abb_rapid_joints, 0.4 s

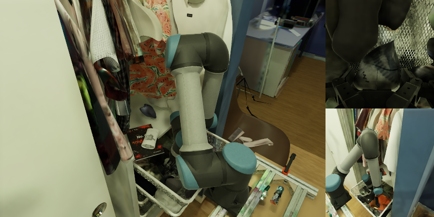R joints -222 -45 131 -10 -278 -41, 331 -72 -156, 27 -7 -96, 0 100 -7, 85. Camera -105 535 846, 49 -60 -63, -77 -64 0
MoveAbsJ [-221.7,-45.3,130.8,-10.1,-277.5,-41.3], vmax, fine, tool0;
g_MoveTo 84.9;

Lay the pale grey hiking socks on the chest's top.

MoveAbsJ [-221.0,-45.1,129.9,-9.5,-277.4,-40.6], vmax, fine, tool0;
g_MoveTo 85.0;
